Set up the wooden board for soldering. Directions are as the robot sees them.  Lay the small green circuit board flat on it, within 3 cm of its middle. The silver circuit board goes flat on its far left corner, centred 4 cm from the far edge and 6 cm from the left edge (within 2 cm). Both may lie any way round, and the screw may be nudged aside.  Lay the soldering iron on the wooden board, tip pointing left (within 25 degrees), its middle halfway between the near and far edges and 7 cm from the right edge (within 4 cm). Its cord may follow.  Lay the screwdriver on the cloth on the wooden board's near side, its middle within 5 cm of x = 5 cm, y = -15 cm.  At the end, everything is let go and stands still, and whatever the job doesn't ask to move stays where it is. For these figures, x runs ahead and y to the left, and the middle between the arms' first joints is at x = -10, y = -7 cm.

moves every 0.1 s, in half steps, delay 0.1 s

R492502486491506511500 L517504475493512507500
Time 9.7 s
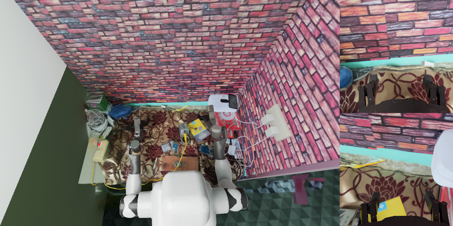C563 R564775387487559580598498517072e583765262 L446772383508526596600501492073e440767239

R485506473483512522500 L533506448484524515500
R485500481488508520500 L525502459490518513500
R489498483488510520500 L526500458490518513500
R488502473483514522500 L536506445486524517500
R490504476484510515500e551488504 L525502459490518513500
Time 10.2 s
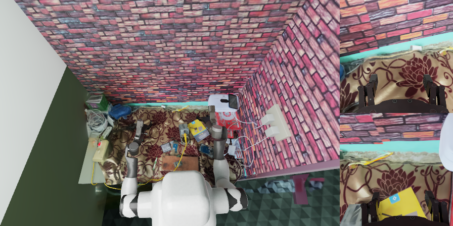C563 R561776382483565574599515509072e580765262 L453773372520538591596509475073e433765234

R485506470481510521500e528492503 L526502458490518513500
R485506470481512524500 L536506445484526515500
R490502481488508517500 L527502459490520513500
R489502480488510517500e487504498 L526502458490518513500
R485506473483512522500e477506497 L538506444486524517500
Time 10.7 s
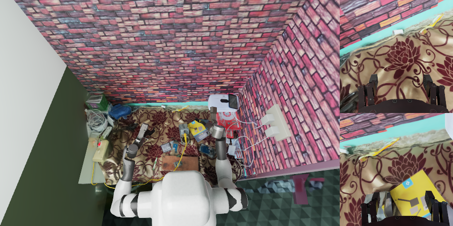C563 R557777376478572566595532497072e583764262 L459774362530549582589516458073e422761232

R486504480487508518500 L527502459490518513500
R489504480487510518500 L527502459490520513494
R486506472481514524500e497502494 L535504447484526515494
R486502480487510518500e527498493 L526500461490518513500
R493506479488508514500 L526500461490518513500
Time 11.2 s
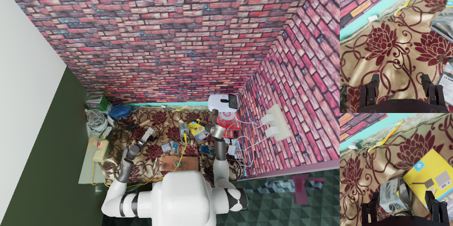C563 R553778370470575558586548483072e579765262 L467776349537563569578520440067e412755233

R482508470483510522500 L535504444486526517500
R489506477486508517500e538494491 L526500461491520514500
R492508477487508515500e554490489 L526500461490518513500
R482508470483512522500 L533504445484524515500
R488510476487508515500 L526500461491520511500
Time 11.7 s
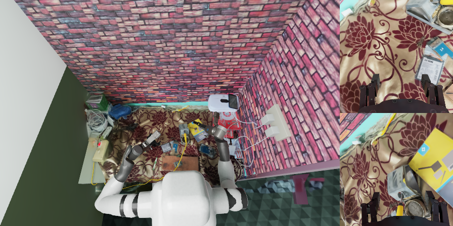C563 R550779364461576551574559469072e587764260 L474778338540574554563520425067e405749238

R486508477487508515500e536490488 L525500462491520514500
R478508469481512524500e536492482 L533504445486524517500
R488510476486508514500 L526498464491518511500
R483514471487508515500 L525500462491520511495e478462546
R474514464483512522500e523496472 L532504447486526517495e455408580
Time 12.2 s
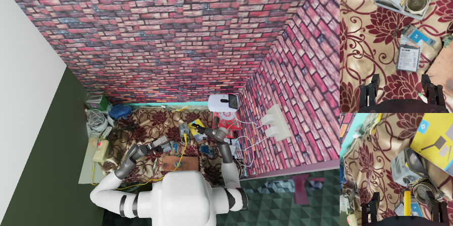C563 R545781358453576545561565455072e594763256 L481778326540583538547517413066e399741248

R481512471487508518500e538488479 L520502464491518514500
R475522471493502507500 L507502473494516517500e472404572
R458534463494502506500 L516502462490520515500
R447540457493502507500e510500465 L519500465491520517500
R469524474496502504500e527490482 L523502461491522517500
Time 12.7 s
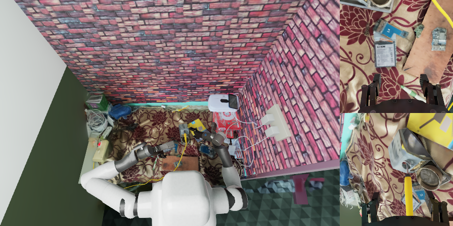C563 R537786350446573542550567446072e596763250 L488780315536591521530510405062e394722266

R492510489 L525502462491522517500
L520500466491520514500
Re523488503 L509498486497512508500
Re528486503 L509500486497508506500
L512504480494508506500e519470531
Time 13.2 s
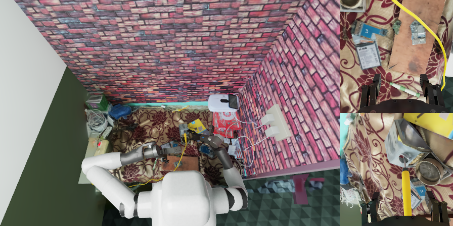C563 R535788348446573541549567444072e601761249 L493780306529595509515505401062e398708280

L513502482496510507500
L509500489497508506500
Re523486503 L509502489496506504500
Re525486503 L507502487496506504500e517468523
L507502487497506506500e518464524
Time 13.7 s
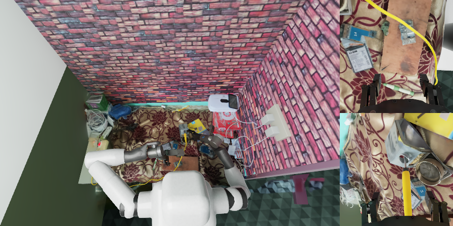C563 R535788348446573541549567445072e603759250 L496781302525597503508501400062e402704286

L504500493500506506500
L504500496500506503500
hold
Le506482506
Le504484504
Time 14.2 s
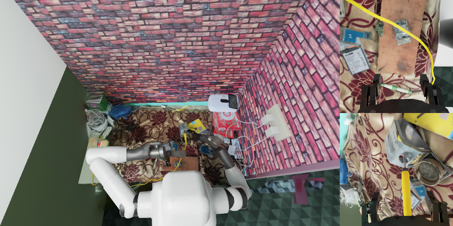C563 R535788348446573541549567445072e604759250 L497781300523597501504500400062e405699290

hold
hold
hold
hold
R490516498500500500485
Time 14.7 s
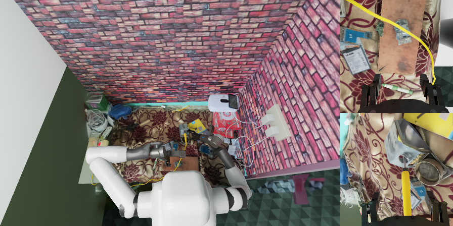C563 R535788348446573541549567445072e604758250 L497781300523597501504500400062e405698290

R480528500500500500485
R484528498497500500489
R486524497497500500489
R486520500500500500491
R484520498500500500494
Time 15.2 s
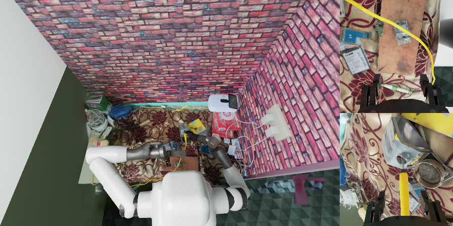C563 R531792348446573541549567445053e603759250 L497781300523597501504500400062e405698290

R490518498
R490516498e501498504
R489514500e503498506
R490512501
R490512501
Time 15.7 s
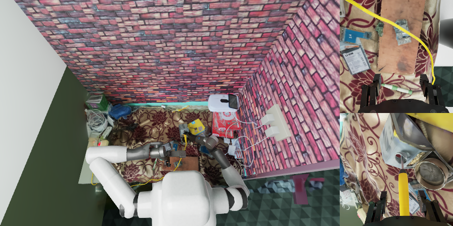C563 R528796348446573541549567445049e602760250 L497781300523597501504500400062e405698290

R492510500
R497506500500500500460
R500502500500502500460
R501502501499502499463
R500502500499500499482
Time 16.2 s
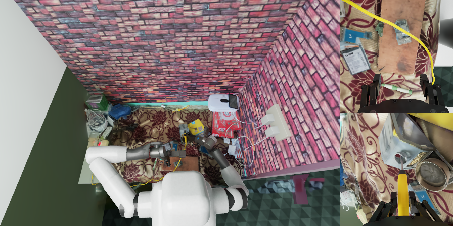C563 R527797348446573541549567444017e601760251 L497781300523597501504500400062e405698290

R500502500500500500485
R500502500500500500485
R501502499500500500485
hold
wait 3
R500482477
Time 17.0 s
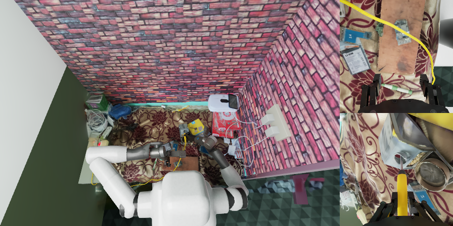C563 R527797348446573541549567444016e601760250 L497781300523597501504500400062e405697290

R499462456
R495448443
R495446443 Le510462507
R496452453 Le511452509
R496450453e531480483 L494500506
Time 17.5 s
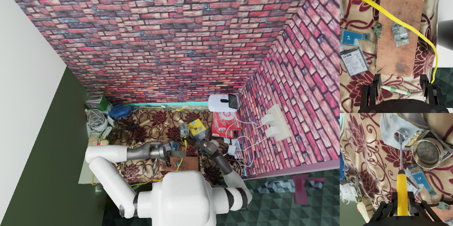C563 R527788337446574541549567444016e605759244 L497781300523597501504500400062e406695291

R498448449e537476484
R497446445 Le511460506
R498466466 Le515448507
R509486478511490500490 L496500504
R526498478521484499490e554448450
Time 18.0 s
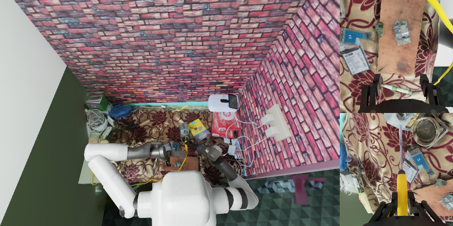C563 R527778326446573541550568446016e611754238 L497781300523597501503500400062e408688292

R537512478527480496490e560438439
R538520485530478496490 Le517454506
R540526486527478496490 Le520450506
R541528488527480496490 L494498506
R540528489528480495490
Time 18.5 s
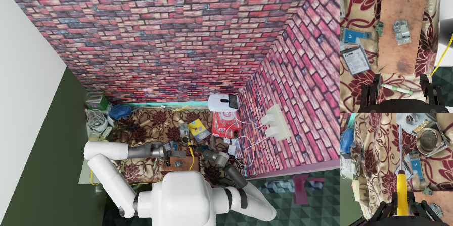C563 R535781323438562548559577476016e623741226 L497781300523597501503500400062e410682292

R538530488526478495490
R537528489524476493490 Le514468503
R538528493524478490490 Le517466503
R537528495526476489490
R535528493523476489490
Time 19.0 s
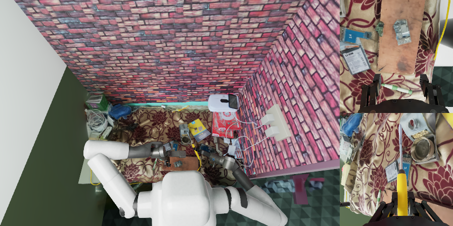C563 R544788320430553548566575512016e628731222 L497781300523597501504500400062e412679293

R535528496521476488490
R531526498521476485490
R525522498517478486490 L517526497499492501500e531502523
R520516500514482489490 L533552496499486504500e550526543
R518514502516484490490e505496511 L537566495499484504500
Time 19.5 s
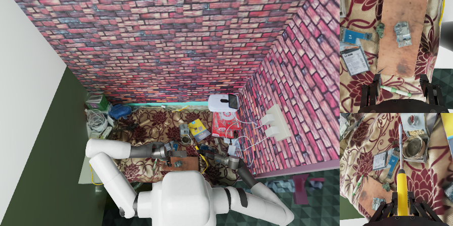C563 R551794319428554543569562537016e632726225 L500785300521598502509500400062e416681296

R511508503510490493490e500502506 L528544495499490501500
R511508503509490494490 L528542495499490501500
R513510502511486492490 L535552499500486503500
R518516502513484490490 L538560493497484503500
R511508503510488493490 L528544495497490503500
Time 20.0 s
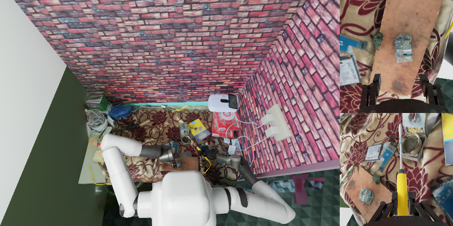C563 R555797319427555539567553552016e633724228 L508798299519598504521500402062e427691304

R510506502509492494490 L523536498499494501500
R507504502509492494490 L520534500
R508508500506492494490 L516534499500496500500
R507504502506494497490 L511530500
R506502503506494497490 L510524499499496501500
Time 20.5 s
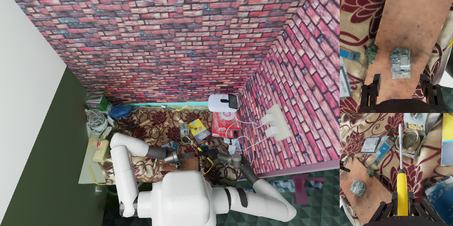C563 R557799318427557538566547559016e634723230 L512806299518598504524500403062e433698307

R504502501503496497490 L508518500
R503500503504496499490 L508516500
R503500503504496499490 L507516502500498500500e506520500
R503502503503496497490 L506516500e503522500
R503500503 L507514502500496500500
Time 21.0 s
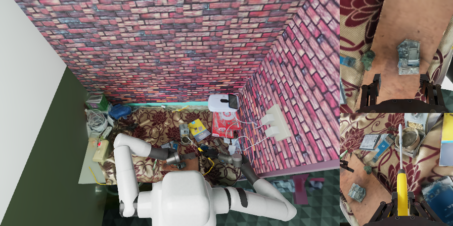C563 R558800318427557537565544562016e634723230 L514810298517598504526500403062e436702307

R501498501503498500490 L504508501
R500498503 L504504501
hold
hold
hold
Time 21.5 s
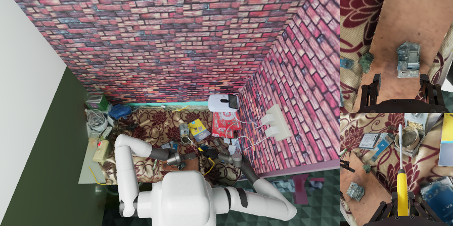C563 R558800319426557537564543564016e634723231 L515811298517598505527500404062e437704307

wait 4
L510500496
L521500493
L524498493
L520500495
L516500496
L516500496
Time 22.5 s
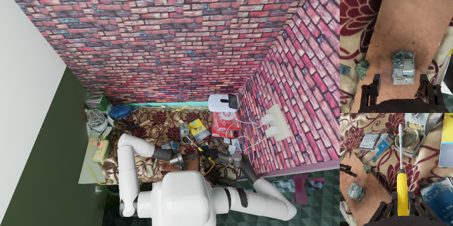C563 R558800319426557537564543564016e634723231 L519811297517598504527500404062e440705308

L516500496
L516500496
L510500496
L504500499e497514497
Le494512497
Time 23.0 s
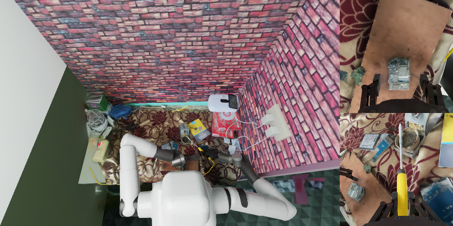C563 R558800319426557537564543564016e634723231 L522811296517598505527500404062e443706308

hold
L499500504
L499500504
hold
hold
